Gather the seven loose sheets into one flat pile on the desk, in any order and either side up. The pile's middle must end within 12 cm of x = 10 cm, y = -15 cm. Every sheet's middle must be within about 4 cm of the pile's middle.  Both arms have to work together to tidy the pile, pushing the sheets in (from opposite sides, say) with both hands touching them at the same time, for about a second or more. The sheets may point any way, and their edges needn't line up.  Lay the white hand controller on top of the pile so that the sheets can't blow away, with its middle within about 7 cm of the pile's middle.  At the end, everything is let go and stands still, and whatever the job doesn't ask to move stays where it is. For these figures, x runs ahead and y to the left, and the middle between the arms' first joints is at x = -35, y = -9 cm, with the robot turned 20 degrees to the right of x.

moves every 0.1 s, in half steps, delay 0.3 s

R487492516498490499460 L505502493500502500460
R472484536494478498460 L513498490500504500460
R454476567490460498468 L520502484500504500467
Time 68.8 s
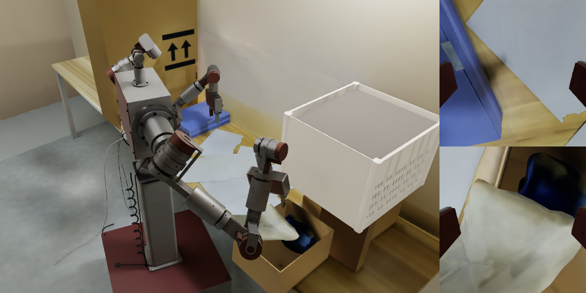C535 R554779545523597510586485451084e528770492 L489805752500600500539499408085e430782733

R440470590487446499485e559456582 L524504480503506499484
R435474611485432500493e561448598 L531506472503508499492
R437482621482424501500 L536508466500508500500
R445496629481424503500 L543508460500510500500
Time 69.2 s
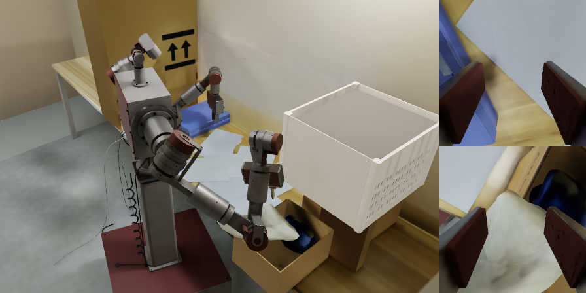C535 R547776554521597509594482471039e533768502 L491807749500600499537499407039e431782732

R453508630481424505500 L547510457500512500500
R464524630482424507500e515462593 L548512453500512500500
R470536631483424510500e505464589 L549512451500512500500
R469542628483424510500 L551512452501514498500
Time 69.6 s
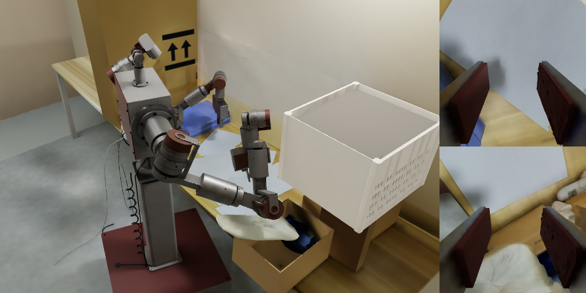C535 R535774579515599506595484526036e541759525 L499810741499600499531499405035e434781728

R466544627483426508500 L551512452503512499500
R444552615487432510500e459500602 L550512454502512501500
R423556604490436513500e438522600 L550512454500512500500e528480495
R397562582496448516500 L547512457501512498500e526480500
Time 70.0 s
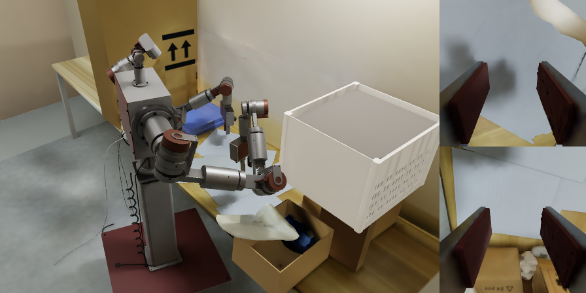C535 R529782606506600499565497576036e541754544 L509814730499600498523499403035e440779723

R385562566499458517500 L543514460501510498500
R376562547501466518500e419560542 L542516463500508500500
R370560534504474517500e409572531 L538516466502508501500
R364560523506478518500 L534514471503508499500
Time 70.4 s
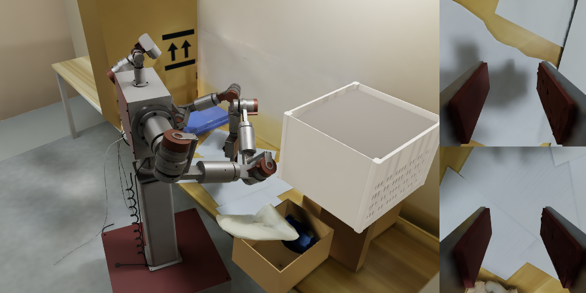C535 R513794626498600494527506596036e530757561 L519818720499600499515499401035e445776720

R366558519507480518500 L531514472501506498500e518480508
R369556516506482518500 L529516478e518480514
R374554516504482515500e421550506 L524514484500504500500
R393552517505486513500e427542504 L521512487
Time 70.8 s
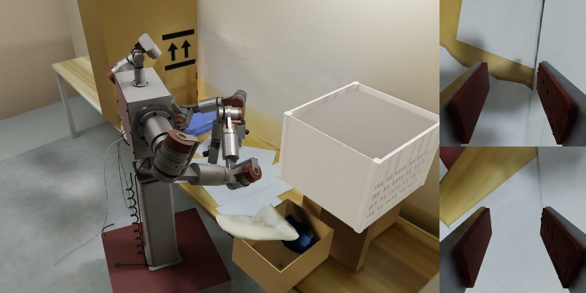C535 R486807633486599496507505600036e514769567 L526823712499600499510499401035e449774717

R408552517504490510500 L519512486
R434550517501492507500 L515510491
R451546518500494504500 L514510493503502499500e511486515
R470536515e458518502 L512506497e510484522
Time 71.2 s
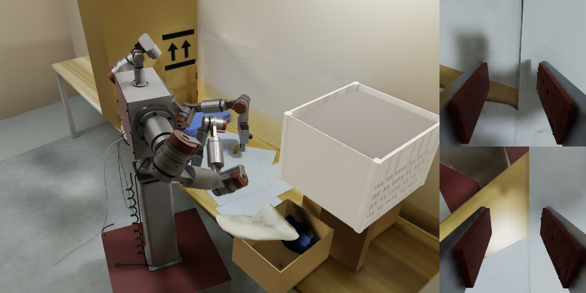C535 R463819637476597497495502600036e500778568 L530828708499600498509498400035e452771717

R480528511e460518498 L508502501
R487514505 L506498502
R495502502 L505496504
L502494505
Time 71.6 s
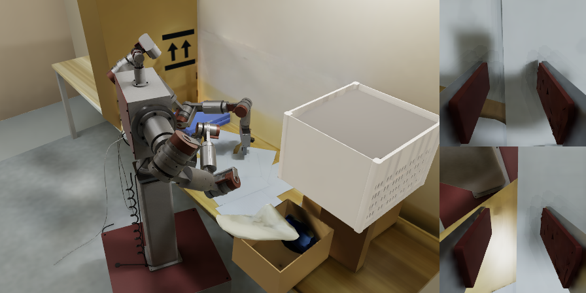C535 R455828640474597497492501600036e493781568 L532831705499600499507499400035e453770718

L502494505
L502494505
L504494506
L503496503
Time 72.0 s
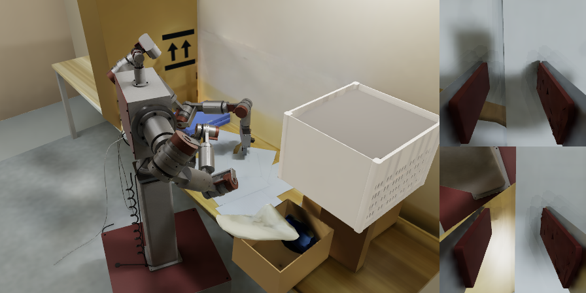C535 R454830641474597497492501600036e490782568 L533831705499600499507499400035e454769718

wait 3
R498502499 L499502502
R498504499
R500504500 L500504500
R500506500e483510495 L500504500
R500506500e478512495 L499504502e503492519
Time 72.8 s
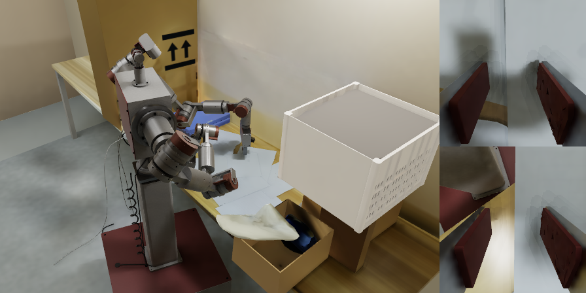C535 R453830641474597497492501600036e490782568 L533831705499600499507499400035e454769719

R497506501 L499504502e503490523
R497504501 L498504504
R498504499 L499504502
R500506500 L500506500499498502500
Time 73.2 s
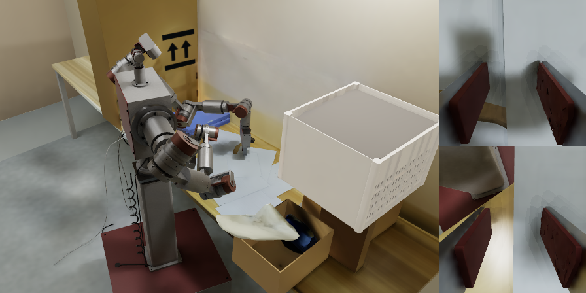C535 R453831641474597497492501600036e488783568 L533831705499600499507499400035e454769720

R500506500 L500506500
Re483508493
R500504500e481510494 L498504499e500494515
R498506499 L500504500e501494518
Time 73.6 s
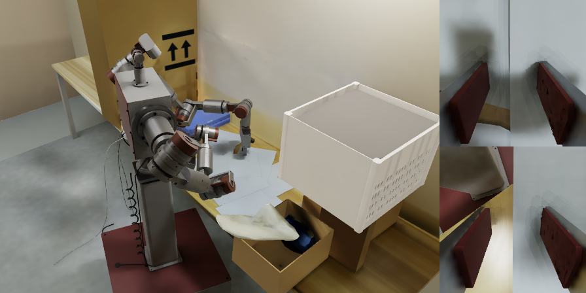C535 R453831641474597497492501600036e487783568 L532832706498600500508500400035e454768722

R498504499 L499504502
R498504499 L500504500
R500504500 L499506502
R500504500 L499504502
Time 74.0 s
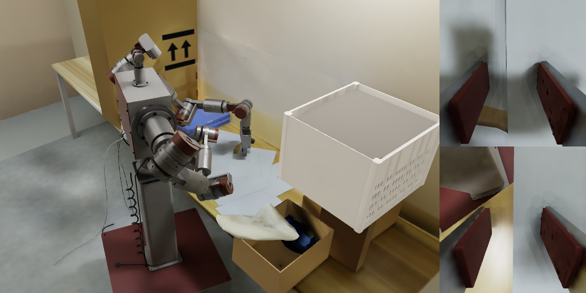C535 R453832641474597497492501600036e485784567 L533833706498600499508499400035e454767723

R500504500 L500504500
R500506500 L500504500
R500506500e490506493 L500504500e501494513
R500504500e490508493 L500504500e500492515
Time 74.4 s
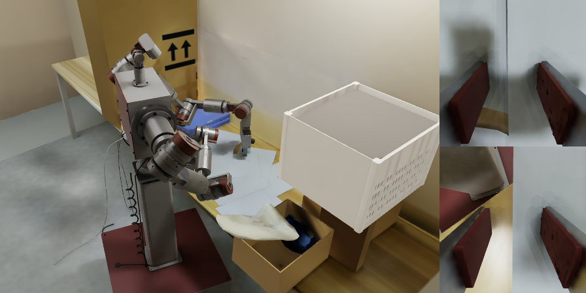C535 R453833641474597497492501600036e484784567 L533833706499600499508499400035e454767723

R500500500 L500500500
L500500500
hold
hold
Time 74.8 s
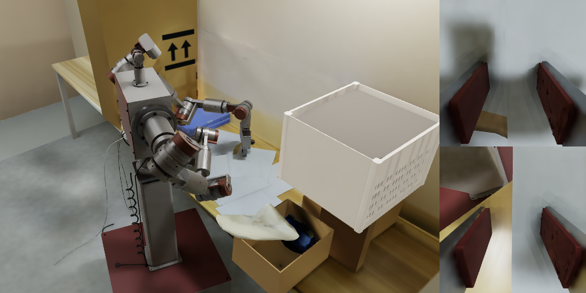C535 R453834641474597497492501600036e483785567 L533834706499600499508499400035e454766725

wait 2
R499498497
R499498497502500501465 L500500500500500500466
R500500500500500500465 L500500500500500500466
R500500500500500500483 L500500500500500500483
R500500500500500500493 L500500500501500498492
R500500500500500500493 L500500500500500500492
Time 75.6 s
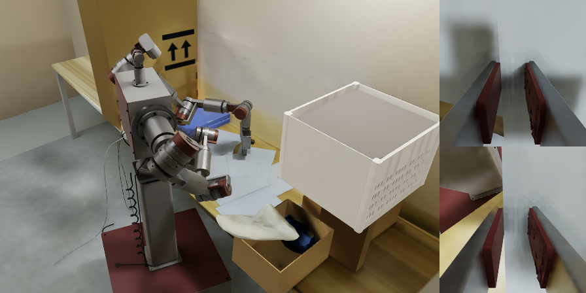C535 R453834641474597497491500600013e483785567 L533834706499600499508499400013e454766725

R500500500500500500493 L500500500500500500492
hold
hold
hold
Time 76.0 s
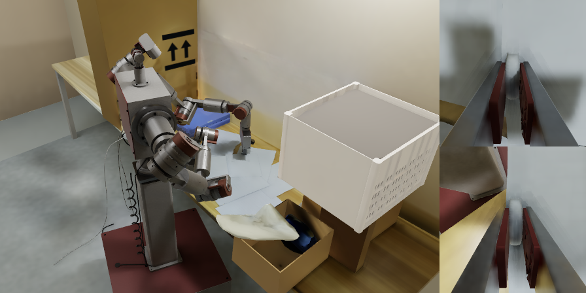C535 R453834641474596497491500600008e483785567 L533834706499600499508499400009e454766725

hold
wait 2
R506484496
R512470492498498499493
R532460481496492498493
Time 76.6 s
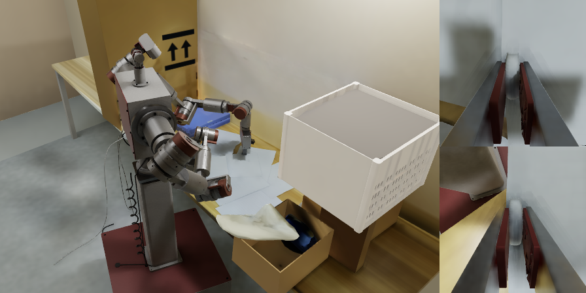C535 R453834641474596497491500600008e483785567 L533834706499600499508499400009e454766725

R552454470494488499493
R569466460492486499493
R578480451490486498493
R584490447488484497493
